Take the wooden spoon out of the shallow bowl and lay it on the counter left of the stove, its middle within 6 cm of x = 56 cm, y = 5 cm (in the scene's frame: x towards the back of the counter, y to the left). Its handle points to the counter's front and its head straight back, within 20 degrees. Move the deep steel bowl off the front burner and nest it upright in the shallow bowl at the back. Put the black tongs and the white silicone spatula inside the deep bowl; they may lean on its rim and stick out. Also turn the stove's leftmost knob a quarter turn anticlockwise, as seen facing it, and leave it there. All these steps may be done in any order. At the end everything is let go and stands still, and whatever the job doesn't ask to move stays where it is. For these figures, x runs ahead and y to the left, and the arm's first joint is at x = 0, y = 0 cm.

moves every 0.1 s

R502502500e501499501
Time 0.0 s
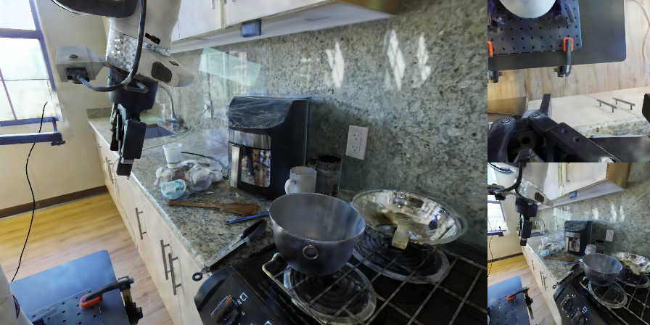C521 R442542357464593503450479584089e372458284

R508506501500501498500e502497504
R517514502501501497500e505495509
R528523502501502494500e508491515
R538533500501502493500e512488522
R547540497500502491500e516485528
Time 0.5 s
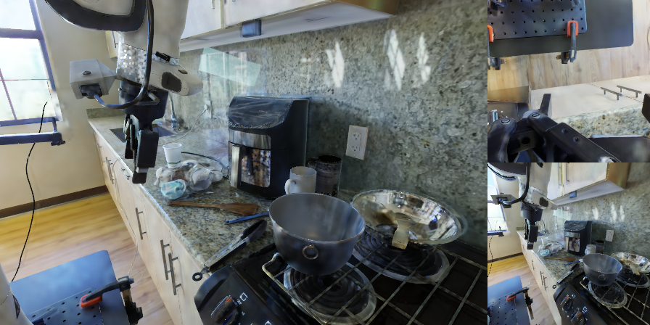C521 R450548358471595506451480585089e374456287

R552546494500501489500e520483532
R556551491500501488500e524482535
R557553487499500487500e528483537
R556555483499499487500e532483538
R554555480498498486500e535485537
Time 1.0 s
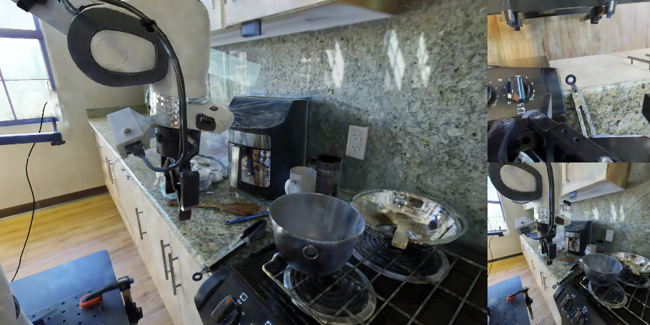C521 R470566355487599508451486586089e382451298

R550554477498497486500e538487536
R545551475498496486500e540489533
R539548474498495487500e540492530
R534544474497495488500e540494527
R528540476497495489500e539496524
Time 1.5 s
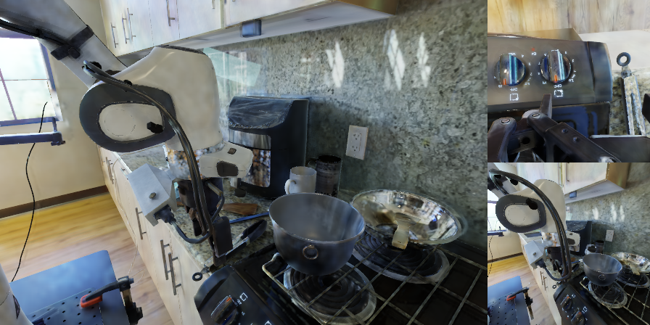C521 R485584346504600507448497585089e395448307

R523535478498495489500e537498520
R518529481498495491500e533499516
R513524484499495492500e528500513
R510517487499496494500e522501510
R507512491499496496500e515501507
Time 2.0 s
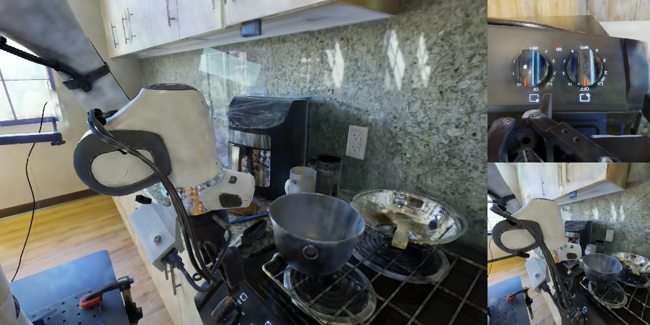C521 R490594339514599506444503583089e406447312

R504506495499497497500e509501504
R503503497499498498500
R502501498
R502500498
R502500498
